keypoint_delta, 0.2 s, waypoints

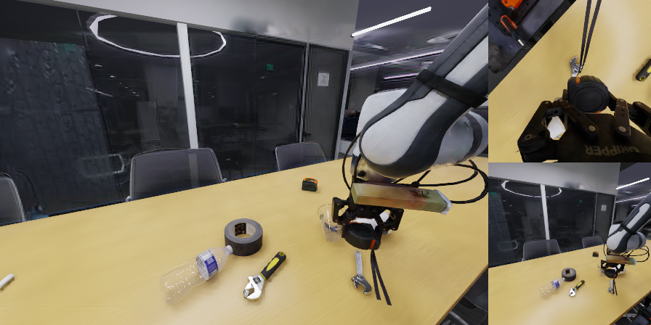R 287 324 379, 1 100 0, -96 1 27, 70. Camera 441, -1 30 95, 100 2 0

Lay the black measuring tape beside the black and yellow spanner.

R411503496461500526535499475
